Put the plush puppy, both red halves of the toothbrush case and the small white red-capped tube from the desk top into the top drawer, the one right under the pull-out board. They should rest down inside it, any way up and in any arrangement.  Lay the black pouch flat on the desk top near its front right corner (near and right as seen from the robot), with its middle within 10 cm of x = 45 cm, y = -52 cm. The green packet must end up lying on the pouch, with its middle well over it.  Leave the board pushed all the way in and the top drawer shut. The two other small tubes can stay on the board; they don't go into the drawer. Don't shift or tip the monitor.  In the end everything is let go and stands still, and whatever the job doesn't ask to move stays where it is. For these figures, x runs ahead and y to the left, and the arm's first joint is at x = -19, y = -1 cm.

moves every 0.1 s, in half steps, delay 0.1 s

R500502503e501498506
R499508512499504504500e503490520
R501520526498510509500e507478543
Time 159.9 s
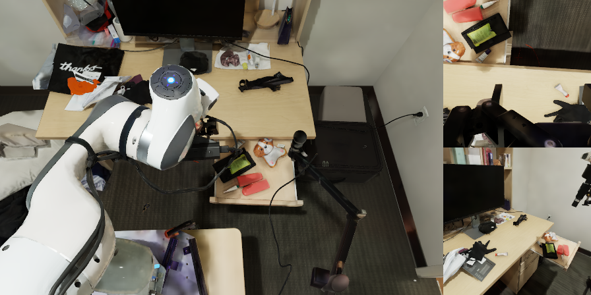C563 R479679349499597523400501492088e434593225

R500534543496516515500e511464574
R507550563494524518500e518452609
R515566582493532520500e521444644
R526584595490538520500e525444678
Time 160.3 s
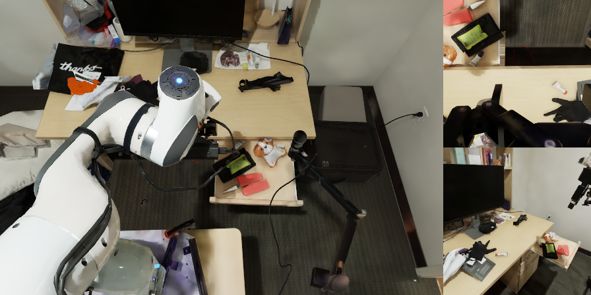C563 R477684353492597523400492501088e435590233

R534606604487544520500e529450706
R542628607485548519500e531464727
R550650603482554517500e533484744
R558670595480556513500e531506753
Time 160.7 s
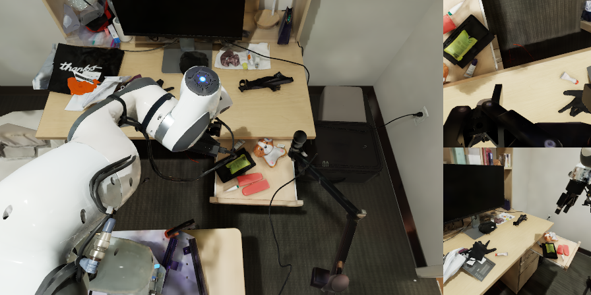C563 R479698363486597521404481520088e438585254

R565688582478560509500e529532756
R573702566478560503500e530558751
R579712545476562499500e528580740
R582714525476560495500e525600725
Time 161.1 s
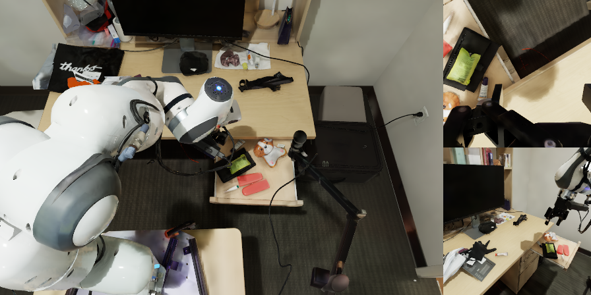C563 R486727372485598515418479552088e443589289

R582710507477558490500e520614704
R580700491478554486500e516624681
R575684477479548484500e512626655
R566662472482542484500e507620629
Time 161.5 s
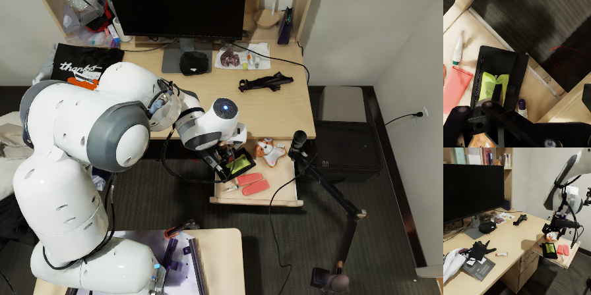C563 R495756369491599507435489575088e446602314

R559636472485536483500e505608602
R549604479488528486500e503590578
R537570491494520488500e501564551
R525538504499512492500e500540530
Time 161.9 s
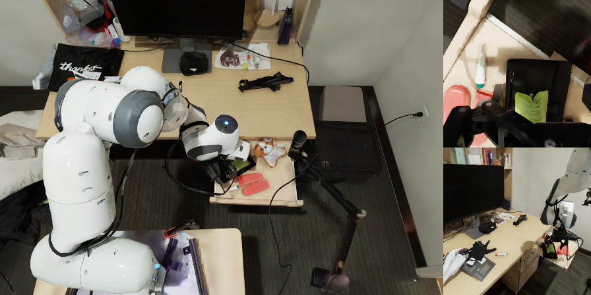C563 R501772362497600500445498584088e447614326

R519516512502508494500
R513504515502504494500
R512500514502504497500
R510502513
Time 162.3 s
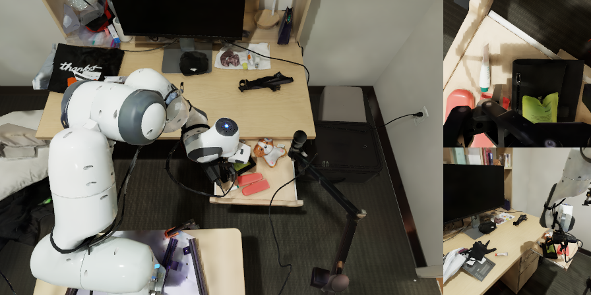C563 R502776362498600499447500585088e447618329

R510502510
R510502507
R508504503
R504504501
